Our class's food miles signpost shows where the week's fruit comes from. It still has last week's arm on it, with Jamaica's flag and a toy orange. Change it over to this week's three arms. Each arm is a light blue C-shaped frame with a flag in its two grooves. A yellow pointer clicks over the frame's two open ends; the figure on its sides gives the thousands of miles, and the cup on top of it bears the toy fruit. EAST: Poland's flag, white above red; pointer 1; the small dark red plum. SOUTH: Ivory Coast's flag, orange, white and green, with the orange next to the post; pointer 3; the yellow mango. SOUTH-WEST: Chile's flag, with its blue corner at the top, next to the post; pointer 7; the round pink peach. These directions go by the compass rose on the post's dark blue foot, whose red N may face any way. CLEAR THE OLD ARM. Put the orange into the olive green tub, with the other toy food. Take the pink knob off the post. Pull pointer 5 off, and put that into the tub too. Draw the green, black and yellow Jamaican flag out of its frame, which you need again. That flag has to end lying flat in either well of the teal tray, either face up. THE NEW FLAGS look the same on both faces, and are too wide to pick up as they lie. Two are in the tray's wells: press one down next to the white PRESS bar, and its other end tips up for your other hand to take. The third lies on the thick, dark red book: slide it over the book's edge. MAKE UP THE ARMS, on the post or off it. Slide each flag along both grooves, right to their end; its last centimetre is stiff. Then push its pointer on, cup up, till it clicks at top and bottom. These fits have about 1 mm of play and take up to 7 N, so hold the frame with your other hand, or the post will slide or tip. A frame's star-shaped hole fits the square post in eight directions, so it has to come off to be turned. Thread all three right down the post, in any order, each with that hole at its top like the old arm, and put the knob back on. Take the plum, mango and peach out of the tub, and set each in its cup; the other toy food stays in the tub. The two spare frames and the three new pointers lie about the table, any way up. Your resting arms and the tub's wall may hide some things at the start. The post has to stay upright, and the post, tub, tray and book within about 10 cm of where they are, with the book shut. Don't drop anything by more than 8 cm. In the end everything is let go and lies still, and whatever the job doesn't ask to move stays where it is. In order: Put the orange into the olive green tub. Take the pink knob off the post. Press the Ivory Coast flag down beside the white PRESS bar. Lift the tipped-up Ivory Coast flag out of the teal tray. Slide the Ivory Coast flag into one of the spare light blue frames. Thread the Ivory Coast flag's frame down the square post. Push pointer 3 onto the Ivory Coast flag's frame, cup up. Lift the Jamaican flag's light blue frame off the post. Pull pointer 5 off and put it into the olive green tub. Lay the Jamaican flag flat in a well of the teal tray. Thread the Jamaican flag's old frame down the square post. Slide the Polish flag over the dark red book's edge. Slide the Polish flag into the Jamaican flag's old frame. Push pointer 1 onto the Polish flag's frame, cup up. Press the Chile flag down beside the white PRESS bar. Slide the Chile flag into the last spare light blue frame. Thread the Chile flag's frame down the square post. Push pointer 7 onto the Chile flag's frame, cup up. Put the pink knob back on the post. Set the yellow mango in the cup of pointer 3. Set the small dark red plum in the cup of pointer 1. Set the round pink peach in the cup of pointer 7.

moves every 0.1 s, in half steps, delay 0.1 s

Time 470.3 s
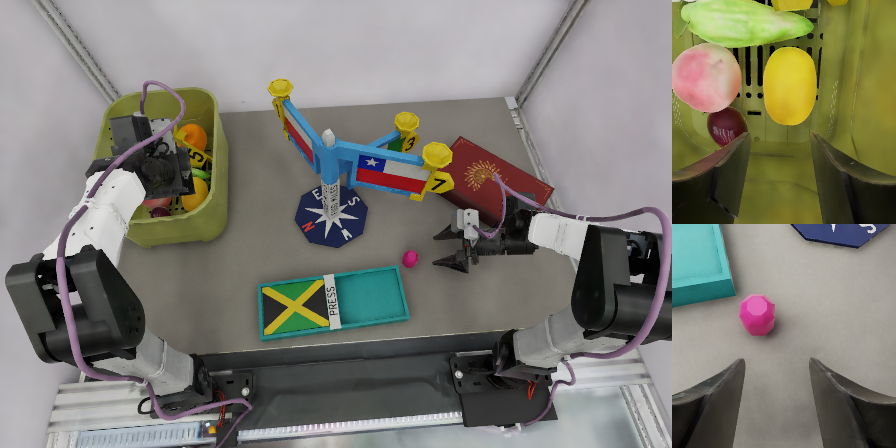C563 R557692330410541515512490599058 L412673359487581557599506514054

R480506466487498517500 L502514506496510496500
R480504468487498517500 L500514506496508498500
R480502468487498517500 L500512504496508498500
R478504466487498517500 L500514504496508498500
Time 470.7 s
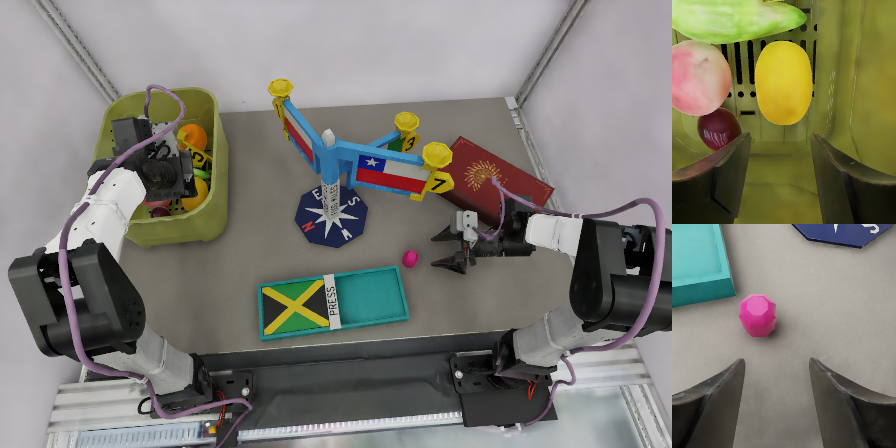C563 R557694330409539515512491599058 L413676359492583555599503510054

R479504464485496515500 L500514504496506498500
R481500464487498515500 L498508504
R480496466487498513500 L498504506
R482492467489498513500 L496500506
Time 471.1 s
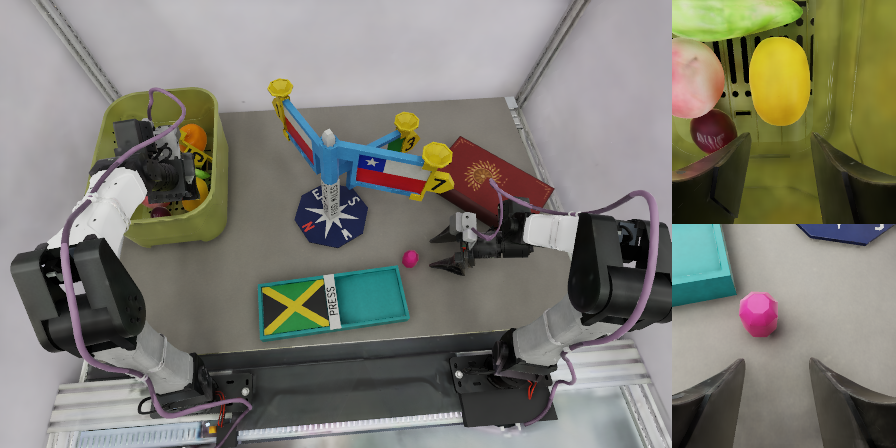C563 R557696330409538514512492599058 L414678358494584554600502508054

R482492467487498513500 L496498506
R482492467487498513500 L494498506
R484492469487498511500 L494498506
R488494475489498509500 L496498506
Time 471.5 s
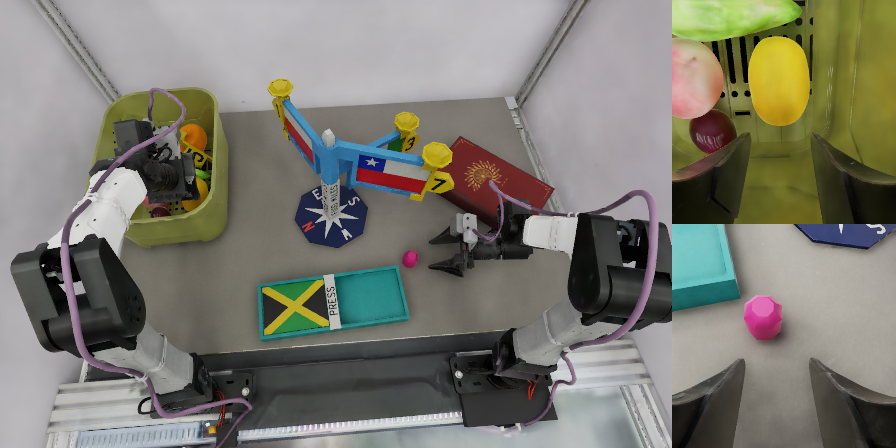C563 R555695328407535513512495599058 L414678358494584554600502508054

R493494485494498506500 L496496506
R497496492 L500496504
hold
hold
